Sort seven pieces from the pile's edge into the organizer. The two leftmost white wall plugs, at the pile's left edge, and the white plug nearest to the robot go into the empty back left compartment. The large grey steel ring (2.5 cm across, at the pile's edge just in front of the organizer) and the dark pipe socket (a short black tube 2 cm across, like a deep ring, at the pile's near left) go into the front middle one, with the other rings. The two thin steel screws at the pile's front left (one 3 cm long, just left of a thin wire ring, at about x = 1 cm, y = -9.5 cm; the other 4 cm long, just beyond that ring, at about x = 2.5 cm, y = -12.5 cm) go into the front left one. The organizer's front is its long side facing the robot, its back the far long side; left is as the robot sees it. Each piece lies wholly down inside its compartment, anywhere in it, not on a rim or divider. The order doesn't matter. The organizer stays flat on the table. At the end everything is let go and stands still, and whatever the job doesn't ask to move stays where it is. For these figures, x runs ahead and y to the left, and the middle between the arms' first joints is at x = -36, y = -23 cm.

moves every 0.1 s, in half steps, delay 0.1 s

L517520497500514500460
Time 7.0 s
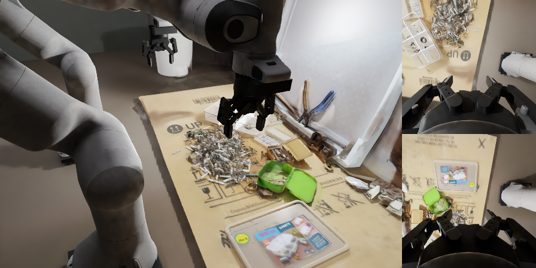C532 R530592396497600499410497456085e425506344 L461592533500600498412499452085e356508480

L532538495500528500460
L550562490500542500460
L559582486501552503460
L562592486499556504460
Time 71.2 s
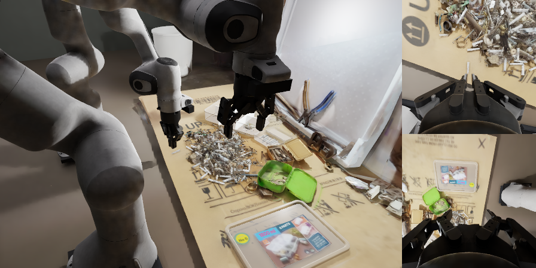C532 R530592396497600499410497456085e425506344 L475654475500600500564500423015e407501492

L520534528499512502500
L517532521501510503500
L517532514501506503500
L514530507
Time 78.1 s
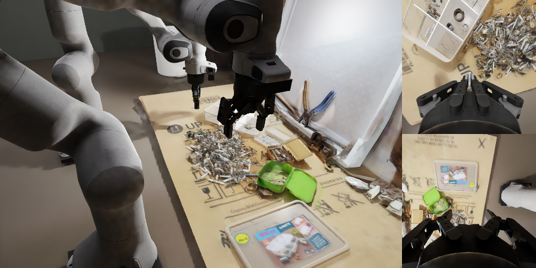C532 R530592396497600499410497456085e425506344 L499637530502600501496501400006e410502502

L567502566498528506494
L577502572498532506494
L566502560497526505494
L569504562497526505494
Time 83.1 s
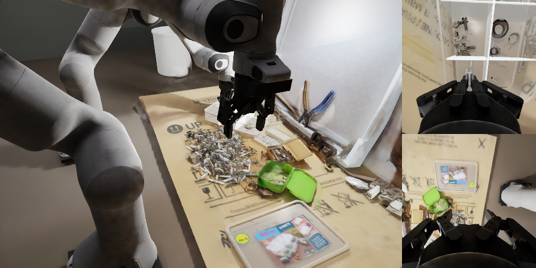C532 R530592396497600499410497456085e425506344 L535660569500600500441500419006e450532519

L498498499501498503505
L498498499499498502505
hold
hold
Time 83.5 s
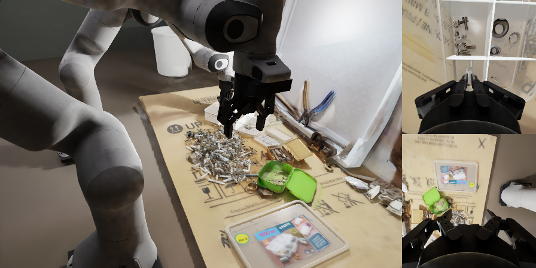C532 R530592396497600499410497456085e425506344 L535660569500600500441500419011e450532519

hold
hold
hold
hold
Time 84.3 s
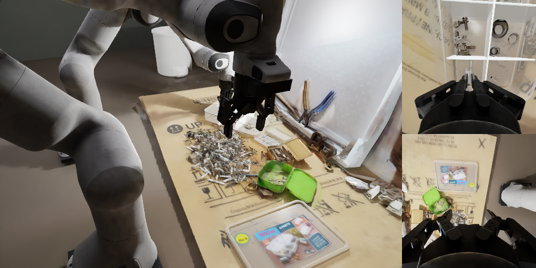C532 R530592396497600499410497456085e425506344 L535659569499600499442499419011e450531518

L496370495503496499500
L473364468503486499500
L450374445502476501500
L427420425503474502500
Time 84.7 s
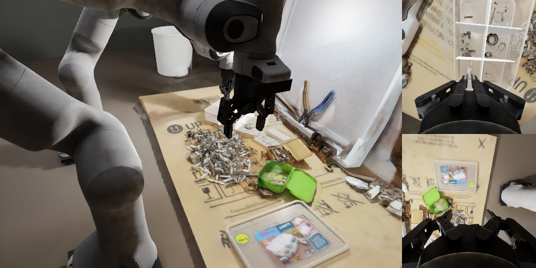C532 R530592396497600499410497456085e425506344 L536643568500600499446499416011e445524516

L413464414502474504500
L406496409502476504500
L425508436504484501500
L430508442506484499500
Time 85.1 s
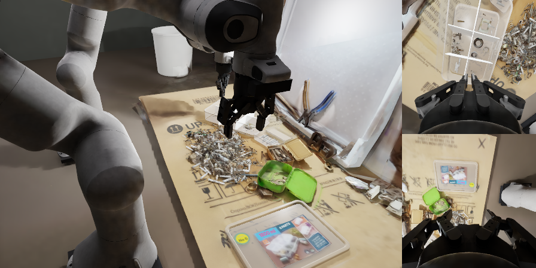C532 R530592396497600499410497456085e425506344 L528636556498600497458497409011e436515510

L430506442507482497500
L427504433507480497500
L440500446507486497500
L438500442508486496500
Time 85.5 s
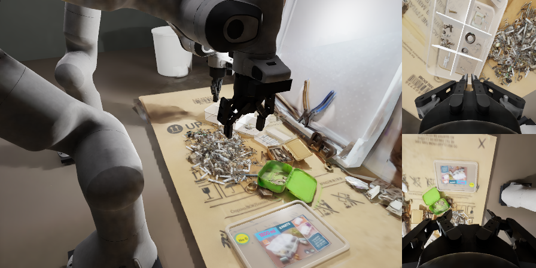C532 R530592396497600499410497456085e425506344 L520638547497600497468497405011e431511507

L435500438508484496500
L428502431508480496500
L441502444505486496500
L438500442506486494500
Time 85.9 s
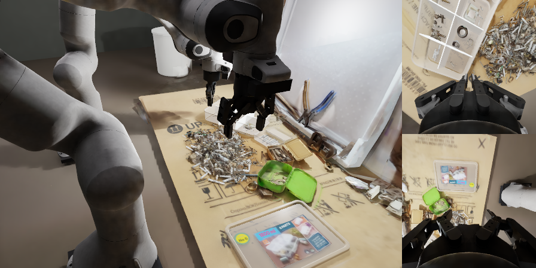C532 R530592396497600499410497456085e425506344 L513639538497600498478497402011e425508504

L437502439506484494500
L429504429506480494500
L442502443506486494500
L442502440504486493500
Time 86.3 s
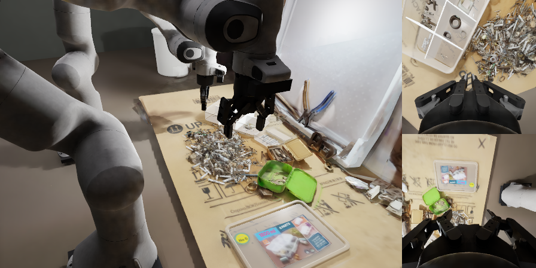C532 R530592396497600499410497456085e425506344 L505640529496600499490498401011e418505502

L439502436504484493500
L433504427504482493500
L446502440504488493500
L447514439504488493500
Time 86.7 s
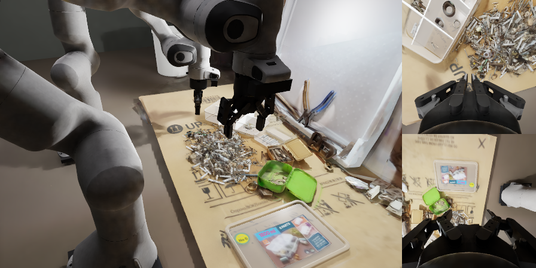C532 R530592396497600499410497456085e425506344 L498641521496600499499499400011e413503501

L449522443504486493500
L450530445504486493500
L453530447504488493500
L467520464503494495500
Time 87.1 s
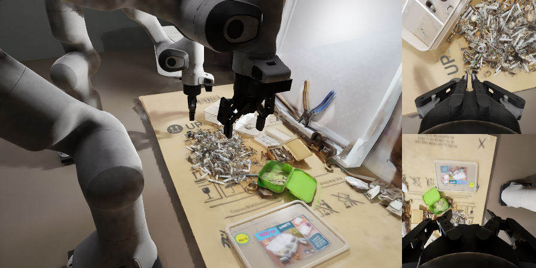C532 R530592396497600499410497456085e425506344 L492645513497600499508499400011e410502500

L476520475503498495500
L485520483504500493500
L487524487503500492500
L487528487503502495500
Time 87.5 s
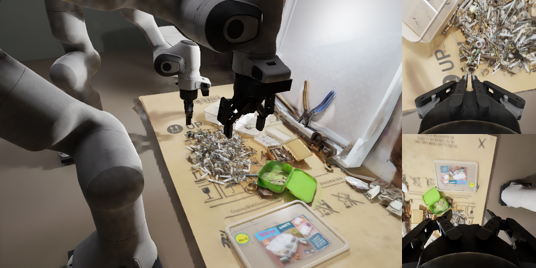C532 R530592396497600499410497456085e425506344 L489648510497600499512499401011e411502499

L490530486
L493530486503502495500
L496530485
L494530484
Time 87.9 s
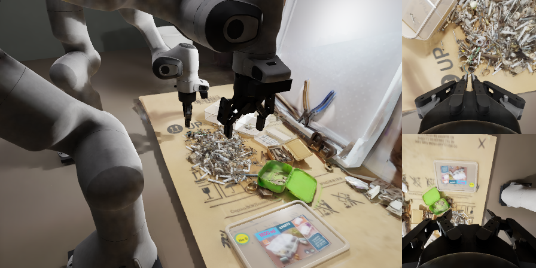C532 R530592396497600499410497456085e425506344 L488650510497600500513500401011e412502499

L493526486
L494520487
L496514488
L498510489
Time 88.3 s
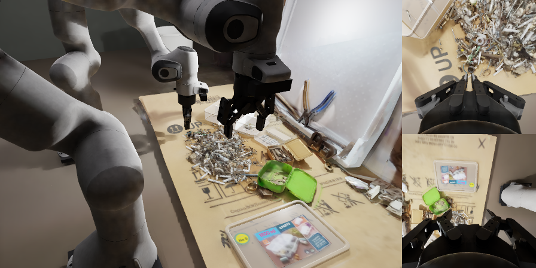C532 R530592396497600499410497456085e425506344 L488653510497600500513501401011e414503498

L499510487
L496508488
L496506492
L497504498
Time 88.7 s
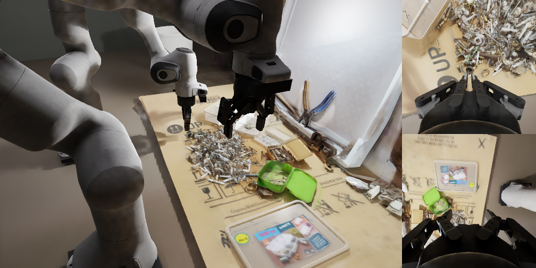C532 R530592396497600499410497456085e425506344 L487654508499600500512501401011e415503498

hold
hold
L502498504
hold
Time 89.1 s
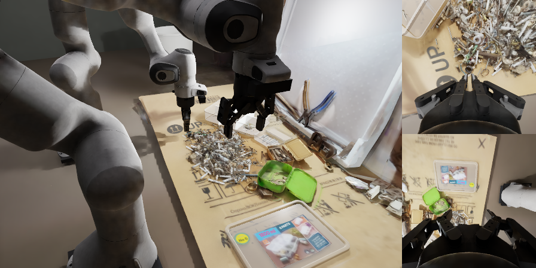C532 R530592396497600499410497456085e425506344 L487654508499600501512501401011e415503498

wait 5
L507510504500498500519
L511518505500498500519
L511520505499500502517
L511526502499500502508
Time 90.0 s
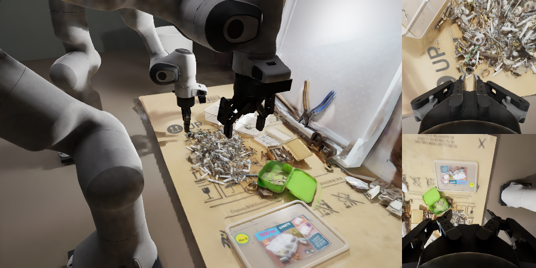C532 R530592396497600499410497456085e425506344 L487655508500600501512501401026e416503498

L512528501
L510528499
L508528498
L507526497
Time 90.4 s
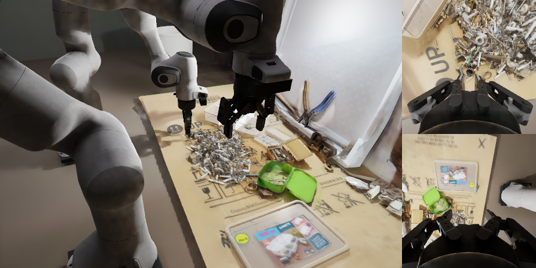C532 R530592396497600499410497456085e425506344 L488658509499600501513501401030e419505498

L506520499
L506518499
L506516499
L506512499
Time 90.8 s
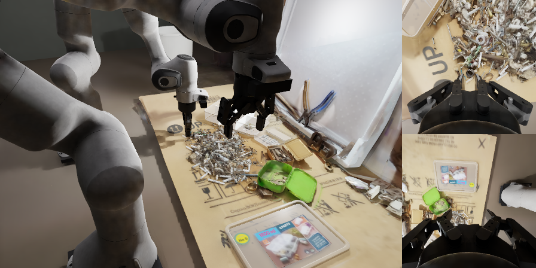C532 R530592396497600499410497456085e425506344 L488660509499600501513501401030e422506498

L506508499
L506506499
L507504497
L506504499
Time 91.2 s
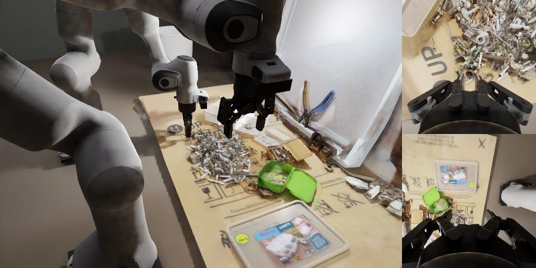C532 R530592396497600499410497456085e425506344 L488661509499600501513501401030e423506498

L503504499
hold
hold
hold
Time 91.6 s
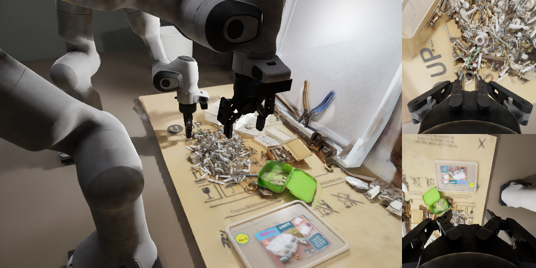C532 R530592396497600499410497456085e425506344 L489661509499600500512500401030e424507498

hold
hold
L500500500500500500470
L500500500500500500470
L498500499500500500472
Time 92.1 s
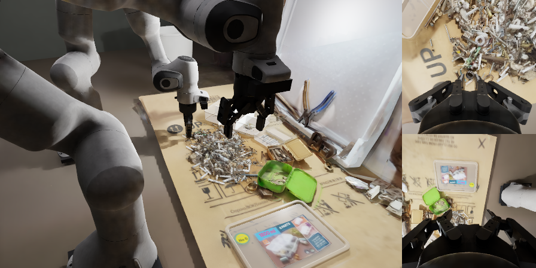C532 R530592396497600499410497456085e425506344 L489661509499600500512500401025e424507498

L497500498500500500478
L497500498500500500478
L497500498500500500478
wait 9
L489498498
L483496496
L481490497
L479482496
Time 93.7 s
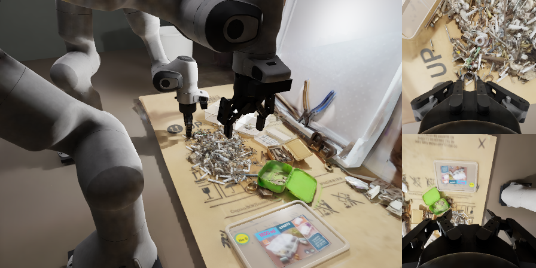C532 R530592396497600499410497456085e425506344 L489661509500600500512500401022e423507498

L482456498
L488428499
L503388517500510500490
L513356535500522500490
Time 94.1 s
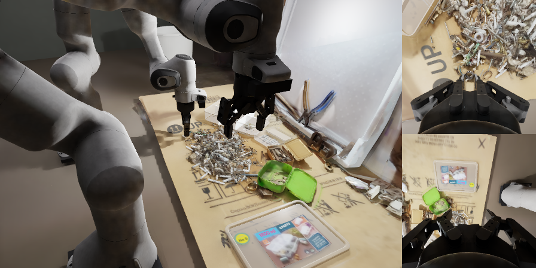C532 R530592396497600499410497456085e425506344 L487658508499600500511500401022e419505498

L526372558500528500490
L536400576500532500490
L542432592502532501490
L531462576503524502490
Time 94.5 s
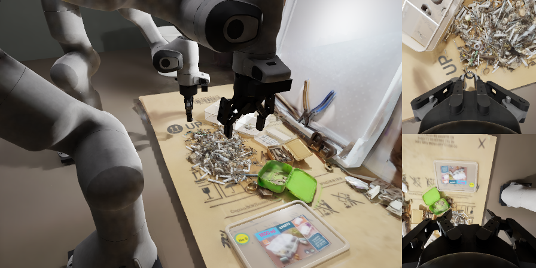C532 R530592396497600499410497456085e425506344 L491642514501600499498499400022e407501500

L545478566504524505490
L561486560504528505490
L581490563503530507490
L572494555503524507490
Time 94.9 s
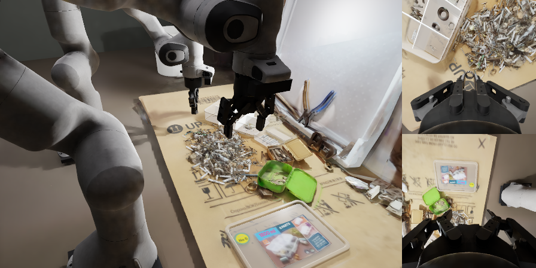C532 R530592396497600499410497456085e425506344 L497639522502600500485500401022e408501501

L578496552503522507490
L585494546501524506490
L594492546500528507490
L580492539500522507490
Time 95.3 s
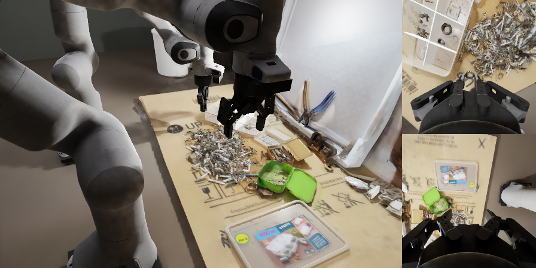C532 R530592396497600499410497456085e425506344 L508638527502600501472501404022e417504501

L584492539501524506490
L591492536499526504490
L600490537499528504490
L583492533499522504490
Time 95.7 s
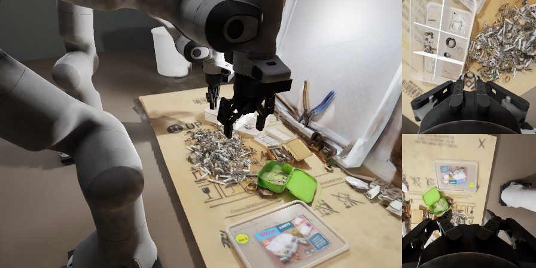C532 R530592396497600499410497456085e425506344 L519638531501600501460501408022e425508502

L585494535499522504490
L589496535498524506490
L589494535499524504490
L584516536499522504490
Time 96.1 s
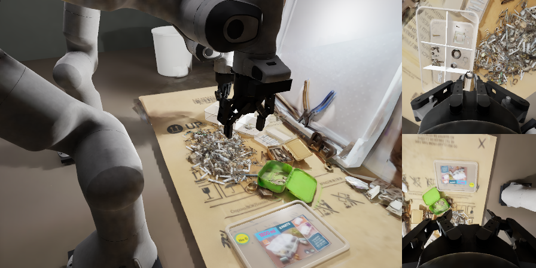C532 R530592396497600499410497456085e425506344 L530638534501600501449501414022e433512503

L577538536499518504490
L548558529499512504490
L524566525499506504490
L515546522
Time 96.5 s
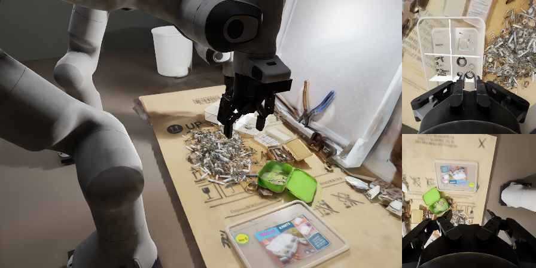C532 R530592396497600499410497456085e425506344 L538644536500600501442501419022e441518505

L510536521
L509526523
L510516521
L505516522
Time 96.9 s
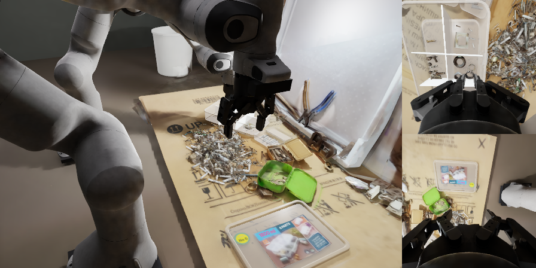C532 R530592396497600499410497456085e425506344 L537652537498600501441499419022e445522506

L503514521
L501512520
L501508517
L501506517
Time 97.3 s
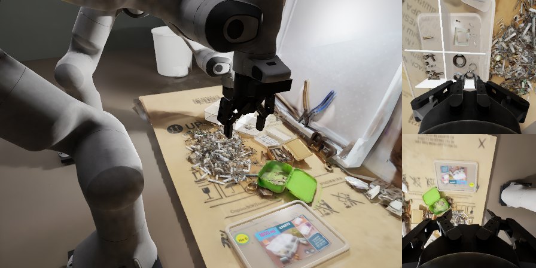C532 R530592396497600499410497456085e425506344 L536656538498600501441500419022e447524507

L501504517
L500504519
L500504519
L502500516
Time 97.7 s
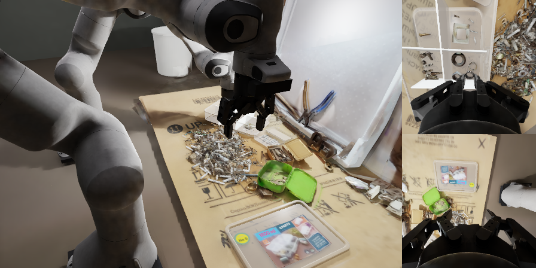C532 R530592396497600499410497456085e425506344 L535658539498600501441500419022e447524507

L504496515
L506494513
L507492512
L507492512
L507492512
L505492511
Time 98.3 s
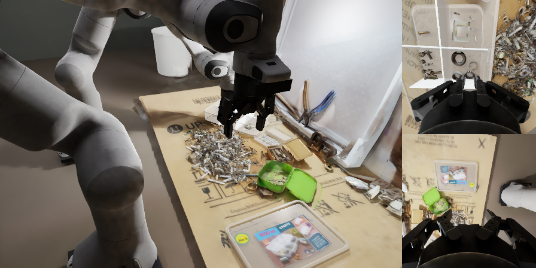C532 R530592396497600499410497456085e425506344 L535659539498600501441500419022e447525507

L506492509
L505492503
L505494503
L505494503
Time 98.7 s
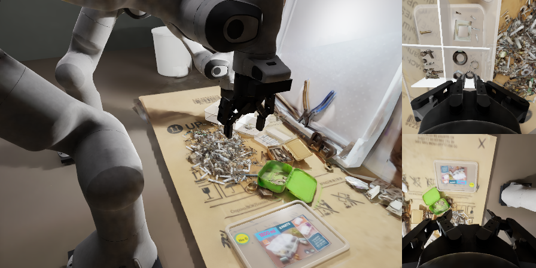C532 R530592396497600499410497456085e425506344 L535659540499600501441500419022e447525508

L503494502
L501496503
hold
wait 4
L498498499499500502514
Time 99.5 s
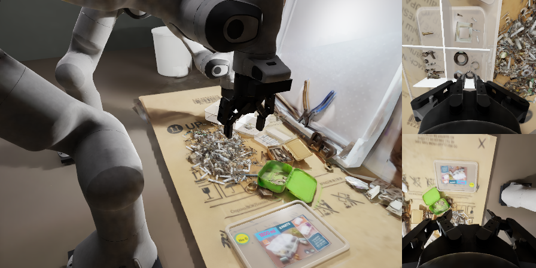C532 R530592396497600499410497456085e425506344 L535658541500600501441501419022e447525508

L498498499499500502505
L498498499499500502505
hold
L497500498
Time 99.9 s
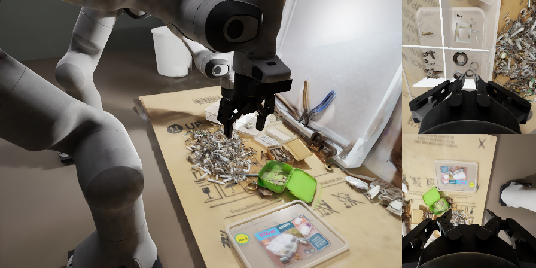C532 R530592396497600499410497456085e425506344 L536658541500600501441501419026e447525508

L495502497
L496502495
L496502495
L498502496
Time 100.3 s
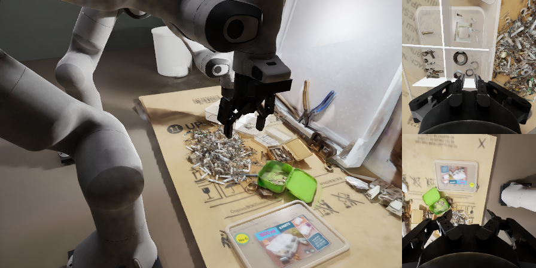C532 R530592396497600499410497456085e425506344 L535658541499600501441500419026e447524508

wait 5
L498476499
L498452499
L497412498
L494378498
L467376478503492499500
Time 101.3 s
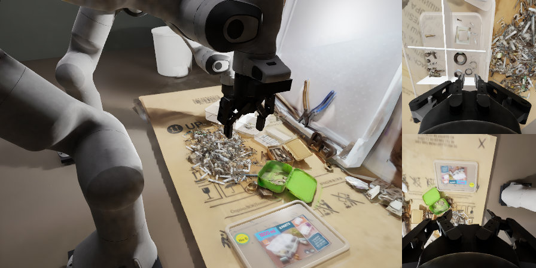C532 R530592396497600499410497456085e425506344 L536652540499600499441499419026e444522508

L439388462503488499500
L414432448504484501500
L400472441506482502500
L397498442506482502500
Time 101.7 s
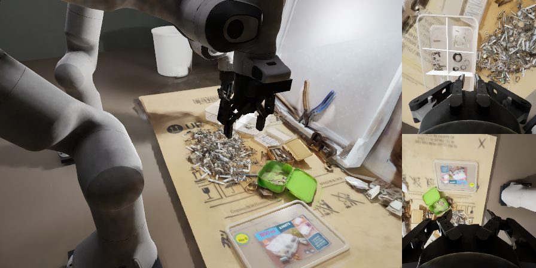C532 R530592396497600499410497456085e425506344 L531637534500600498444498417026e434513505

L402510445507484500500
L408512447508484498500
L413510450507484497500
L416506449508484496500
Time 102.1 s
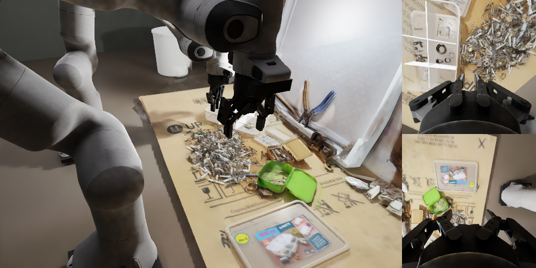C532 R530592396497600499410497456085e425506344 L517638524497600497450496413026e425507502

L417504448508484496500
L418502446508484496500
L419504444506484494500
L420506443507484493500
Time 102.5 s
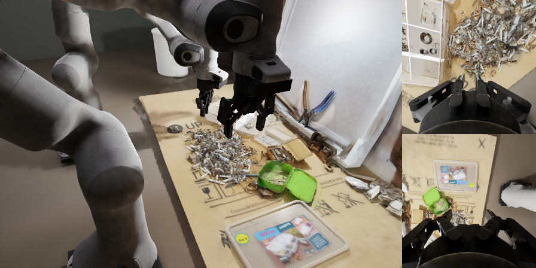C532 R530592396497600499410497456085e425506344 L505640516496600498456496410026e417504500

L420508443506484492500
L424520445504484493500
L432526450504484493500
L444530458504486493500
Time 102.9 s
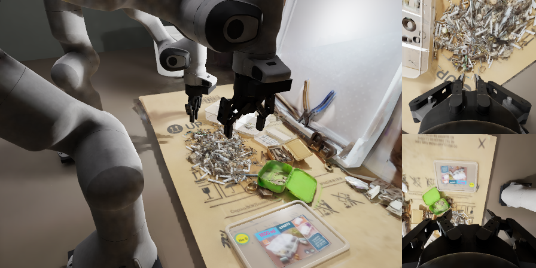C532 R530592396497600499410497456085e425506344 L494643507496600498462497408026e410502498

L455530466504488493500
L474518478504492493500
L486520486504494493500
L496520492504494493500
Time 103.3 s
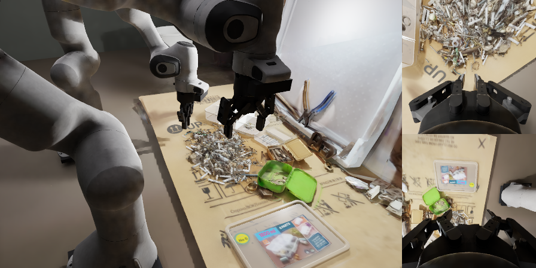C532 R530592396497600499410497456085e425506344 L487647502497600498466497406026e408501498

L497522493504494493500
L500526493503496495500
L502528494505496496500
L503530492505496496500
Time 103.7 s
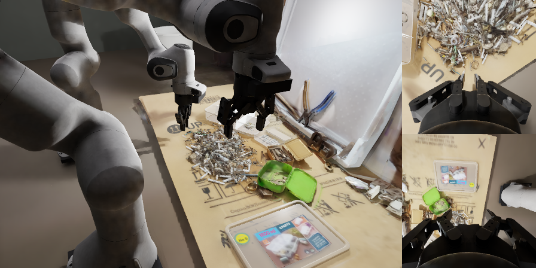C532 R530592396497600499410497456085e425506344 L485649502498600499467498406026e408501497

L506530492505496496500
L506530492
L506526494
L506520494
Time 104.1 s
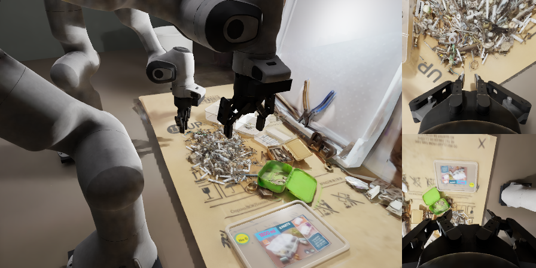C532 R530592396497600499410497456085e425506344 L484652501498600499468498405026e410502497

L508514496
L508512496
L508510496
L508510496
